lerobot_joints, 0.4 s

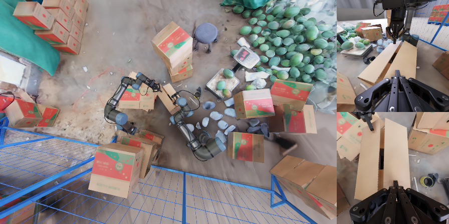R joints -42 -81 -104 -66 91 -1, 438 -184 344, 23 26 -94, 74 -67 0, 0. L joints -100 -108 -82 -93 35 106, 511 24 345, -29 -80 -53, -94 34 0, 0. Camera 137 -322 1641, 12 16 -98, 23 -97 -13
{"right_j1.pos": -42.3, "right_j2.pos": -81.4, "right_j3.pos": -103.5, "right_j4.pos": -66.5, "right_j5.pos": 91.0, "right_j6.pos": -0.5, "right_grip.pos": 0, "left_j1.pos": -100.0, "left_j2.pos": -108.4, "left_j3.pos": -81.9, "left_j4.pos": -92.8, "left_j5.pos": 34.5, "left_j6.pos": 106.1, "left_grip.pos": 0}

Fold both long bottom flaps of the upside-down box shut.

{"right_j1.pos": -41.7, "right_j2.pos": -81.5, "right_j3.pos": -106.6, "right_j4.pos": -63.1, "right_j5.pos": 90.7, "right_j6.pos": 0.0, "right_grip.pos": 0, "left_j1.pos": -100.1, "left_j2.pos": -109.5, "left_j3.pos": -83.8, "left_j4.pos": -89.8, "left_j5.pos": 34.5, "left_j6.pos": 105.8, "left_grip.pos": 0}
